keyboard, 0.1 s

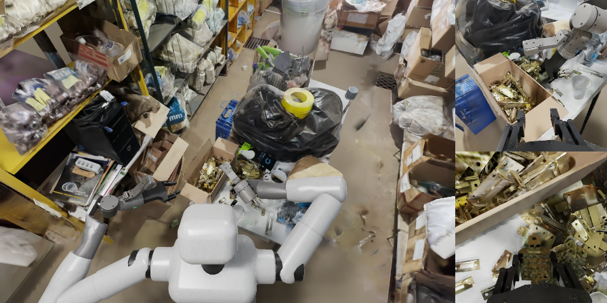R 66 1145 548, -7 86 51, 77 -27 57, 40. L -198 959 448, 84 31 45, 46 4 -89, 36. Camera 1199, 1 84 55, 100 -2 0

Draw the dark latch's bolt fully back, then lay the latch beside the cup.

R> a1 r4 s4 k1 q3 j1 x40 L> x1
